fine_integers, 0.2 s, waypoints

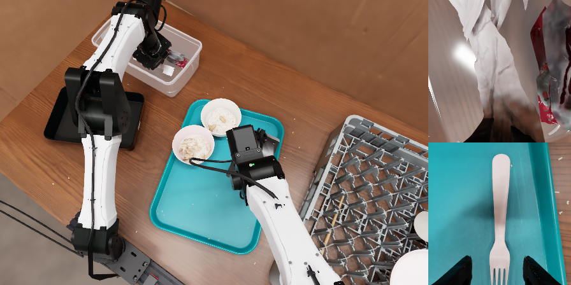R 352 59 80, 35 7 -93, 12 -99 -3, 36. L 505 485 64, 21 11 -97, 97 -14 20, 6. Camera 133 27 773, 31 21 -93, 55 -84 -1
35221,5873,7958,-30375,-1728,-5569,3587,50482,48460,6369,23046,20183,3633,629

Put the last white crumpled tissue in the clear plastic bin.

35110,6192,6955,-30604,-1666,-5856,3574,51254,48549,5902,22834,20209,3673,138
